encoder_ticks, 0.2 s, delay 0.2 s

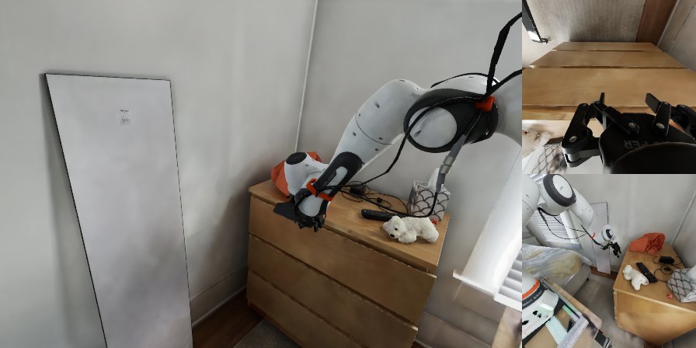R joints 11 54 -18 -91 -19 147 96, 701 -116 -26, 8 -41 -91, 98 19 0, 88. Camera 160 602 504, 71 -61 -35, -63 -78 7
2178,2666,1842,1014,1829,3720,3135,88

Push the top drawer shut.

done
